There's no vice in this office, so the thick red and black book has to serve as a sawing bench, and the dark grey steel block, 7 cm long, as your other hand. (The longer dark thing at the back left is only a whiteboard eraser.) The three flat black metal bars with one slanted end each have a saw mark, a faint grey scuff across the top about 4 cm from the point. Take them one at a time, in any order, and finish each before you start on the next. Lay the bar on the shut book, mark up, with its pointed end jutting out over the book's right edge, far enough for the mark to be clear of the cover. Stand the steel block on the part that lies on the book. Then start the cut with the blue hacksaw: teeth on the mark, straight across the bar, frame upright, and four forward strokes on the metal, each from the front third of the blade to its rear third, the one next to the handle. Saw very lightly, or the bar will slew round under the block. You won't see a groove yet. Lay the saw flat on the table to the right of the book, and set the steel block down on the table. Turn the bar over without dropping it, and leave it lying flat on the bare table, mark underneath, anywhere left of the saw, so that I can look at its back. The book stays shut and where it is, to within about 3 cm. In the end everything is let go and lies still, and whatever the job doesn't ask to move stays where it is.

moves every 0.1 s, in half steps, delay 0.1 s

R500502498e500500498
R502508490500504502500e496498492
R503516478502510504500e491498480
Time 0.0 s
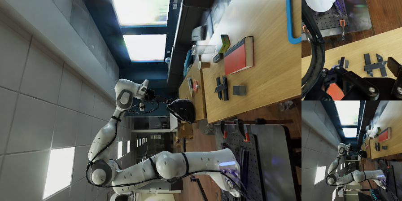C682 R707522148530592523585485450088e713430245

R507526464504518508500e487496468
R512538448506526510500e483496453
R518550433506532512500e478496439
R520558421508538514500e478498425
R523568413508544516500e477500413
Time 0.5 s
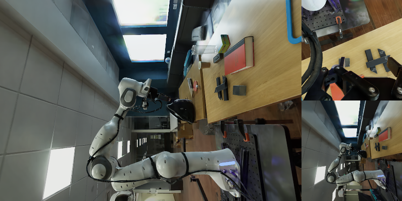C682 R709529141528594521577491437088e711429238

R525576405509548518500e481502401
R531584401511552520500e485508392
R535592399511556522500e492512384
R539600399509558524500e500518380
R541608401509558526500e508526378
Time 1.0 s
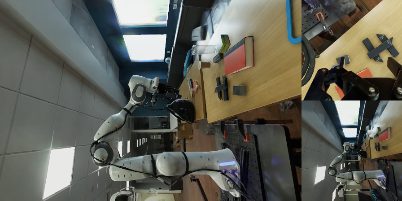C682 R716545125524595517553502415088e709431222

R545614405507560526500e516532377
R547618409505560526500e526538379
R547620413503560526500e536544383
R546620419501558526500e545548389
R546618427499556526500e549552396
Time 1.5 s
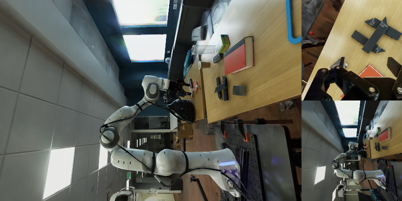C682 R726565113517598513521509403088e712435205

R544614433497554524500e553556404
R542610439495552524500e555556414
R538602445493548522500e558556424
R535592451491544520500e556556434
R531582457490538516500e554552446
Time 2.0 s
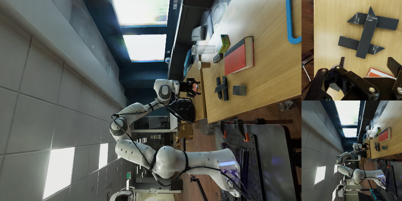C682 R735586104508599507488508401088e721444190

R525570463490532514500e549548455
R519558467492528512500e541540465
R513542472492522510500e533534473
R505526474494516508500e523524481
R499512478494508506500e514514490
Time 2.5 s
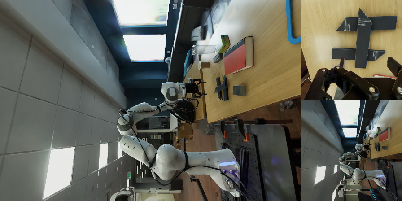C682 R741599101502600502469502405088e729451182

R495502482496504504500
R496498484
R496498486
R496498488
R498500490
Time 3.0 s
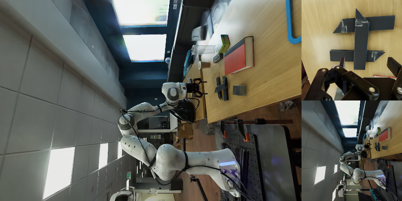C682 R741599099501600501467501405088e730453181

R498500494
R500502496
hold
hold
hold
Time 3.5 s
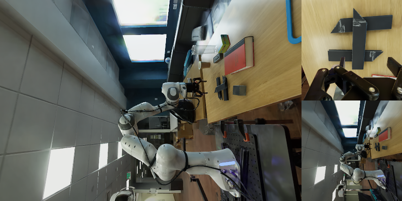C682 R741599098500600500467500406088e730453181

hold
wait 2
R502528500500500500488
R504558498500502500488
R506578496500502500490
R510592496500502500493
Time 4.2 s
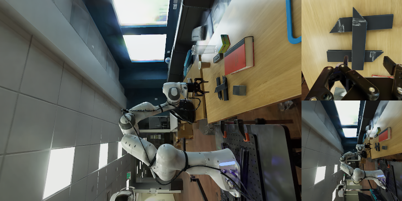C682 R740604098499600500467499406076e731456179

R514590494502502498493
R514580492502502496494
R514556492500502494500
R512544492500504494500
R510534494500504494500
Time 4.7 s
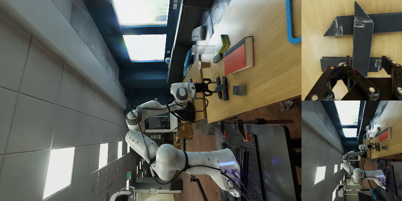C682 R741618098497600500468499405069e734465172

R508530494502504492500
R508528496502504492500
R508526496502504492500
R508524496500504494500
R508514504500502494500
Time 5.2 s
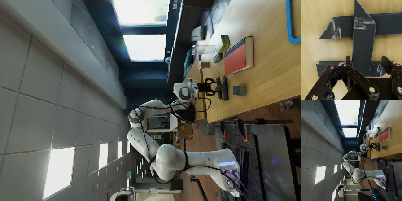C682 R741622098497600500467499405069e735468170

R508506510500502494500
R506500514502504492500
R506498512502504492500
R504498512502504494500
R504498512502502494500
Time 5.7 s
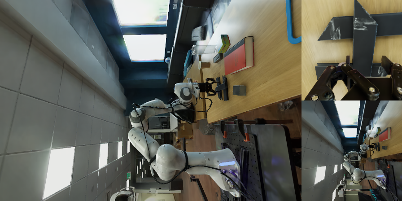C682 R741624098497600500467499406069e735469170

R504498512502502494500
R504498512502502494500
R504498512502502494500
R504496510502502494500
R502496508
R500494504
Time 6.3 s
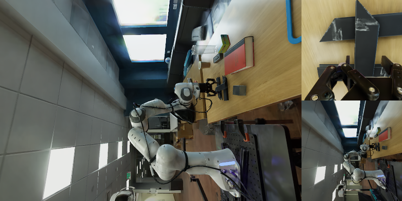C682 R742624099499600501466500406069e734469169

R500492502
R500492502
R502492502
R502496502
hold
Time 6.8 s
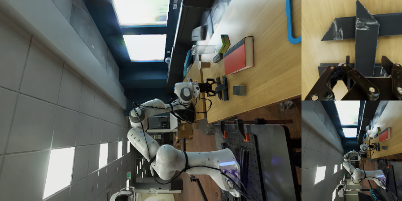C682 R742623099500600501466501406069e733468169

hold
hold
hold
R500502500500500500460
R500502500500500500460
R500502500500500500460
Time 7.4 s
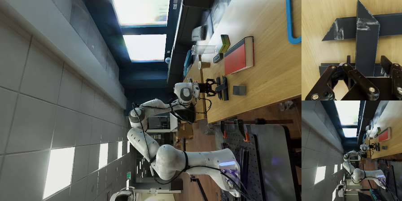C682 R742623099500600501466501406061e733468170

R500502500500500500460
R500502500500500500460
R500502500500500500460
R500502500500500500460
R500502500500500500460
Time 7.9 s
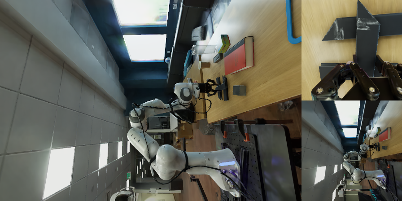C682 R742623099500600501466501406042e733467170

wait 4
R498456500
R496410500500498500490
R488386498500490500490
R478374503502482502490
R462398509502468504490
R448428514502458504490
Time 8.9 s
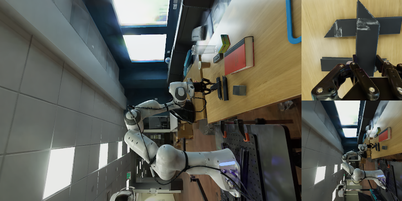C682 R741611097502600499471499404042e731461174

R438458516504450504490
R430478512504446504490
R430484508504444504490
R434484504504444502490
R438482502504442502490
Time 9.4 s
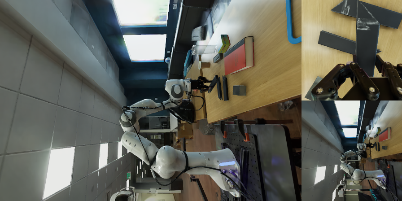C682 R729605097501600499505499400042e723456177

R440478502502442502490
R440478502502442502490
R440478502502442502490
R440478502502442502490
R440478502502442504490
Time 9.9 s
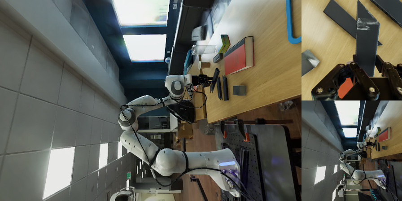C682 R719604096501600499537499407042e716455176

R440480502504442504490
R440480502504442504490
R438480502504442504490
R438480500504442504490
R436480498504442504490
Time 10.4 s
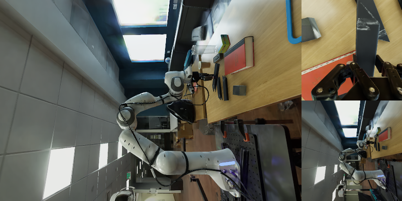C682 R709603096501600499568499426042e708454177

R436480498504442504490
R436482496502442504490
R436482494502442504490
R436486492504442504490
R436486492504442504490
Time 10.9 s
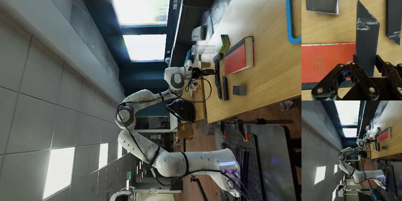C682 R698602095501600499589499455042e701454178

R436490490504442504490
R434494490502442504490
R434498490502442504490
R434502488504442504490
R434506486504442504490
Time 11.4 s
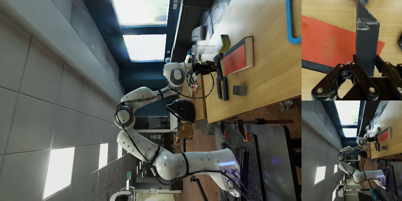C682 R687600095500600499600500490042e694454179

R433508484504442504490
R433508484502442504490
R433508484502442504490
R431508484502442504490
R431508484504442504490
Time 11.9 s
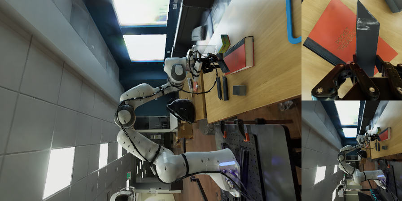C682 R676601094500600498596500526042e686456180

R431508484504444504490
R431508484502444504490
R431508482502442504490
R431508484502442504490
R431508484502442504490
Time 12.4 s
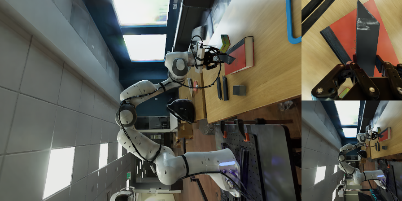C682 R665602093500600498581501559043e679459181

R429508484502442504490
R431512484504444504490
R431516484504446504490
R447528484502460504490
R464538485502474504490
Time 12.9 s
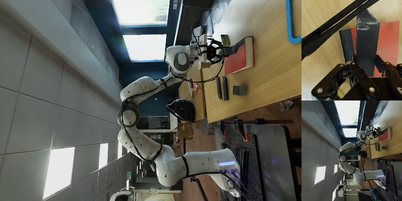C682 R655603092500600498556502583042e672462182

R478542487502486504490
R484540486502492504490
R484534484500494504490
R481528483500494504490
R479524483500496504490
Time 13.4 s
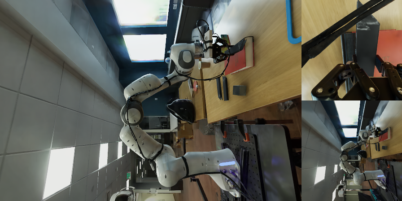C682 R653609093501600499549500587042e669467180

R479524483498496506490
R480524485498496506490
R480520487498496506490
R480516487498498506490
R478510487498498506490
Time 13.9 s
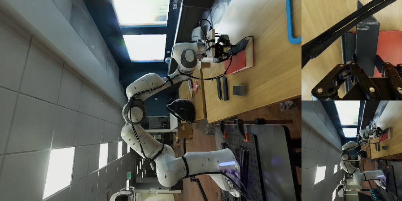C682 R653612092502600500547499588042e668469179

R478508487498498506490
R478506487498498506490
R478506487498498506490
R482506489
R490506492
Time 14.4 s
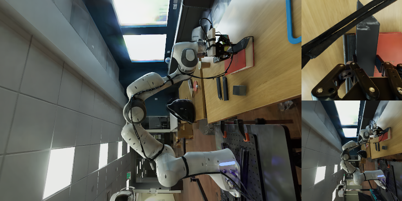C682 R651612091500600499546500589042e668470179

R496504494
hold
hold
hold
R504498500
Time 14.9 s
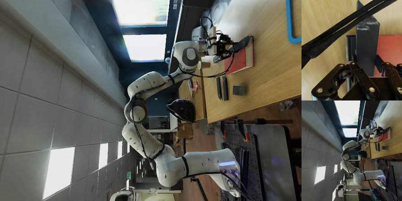C682 R650613090500600499546501589042e667472178

hold
hold
hold
R498498504
R498498504
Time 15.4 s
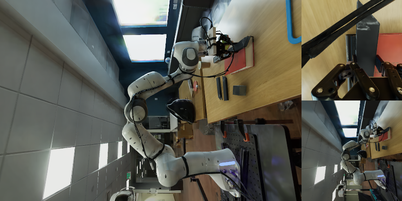C682 R651613090499600499546501589042e668472178

R498498502
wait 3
R500508502
R498518502
R498518502500498500520
R500518500500498500520
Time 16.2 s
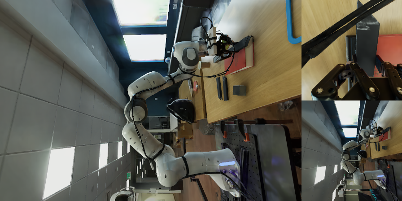C682 R650614091499600499546501589042e668472178

R502514498500500500520
R502512498500500500513
R502510498
R502510498
R502510498
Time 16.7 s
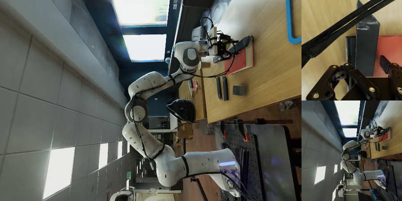C682 R650615091498600499546502589062e668472178

R500508498
R500506498
R498502496
hold
hold
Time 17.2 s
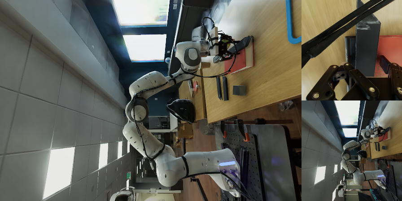C682 R650616091499600499546502589062e668472177

R506460504
R510422512
R531416533502502500509
R552418562504504498509
R558438578506504496507
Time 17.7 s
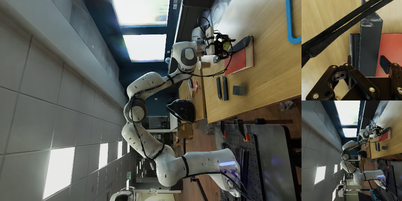C682 R651610089497600497546504589067e669470179

R567458596506506496508
R569472600504508496509
R575480604502508494508
R559482582502506496500
R559480582502506496506
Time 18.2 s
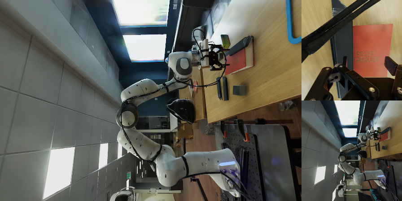C682 R663606101499600499549502587080e674459184

R561480584502506498506
R569480590502506498505
R554480576
R556480578500504500500
R558480580500506502500
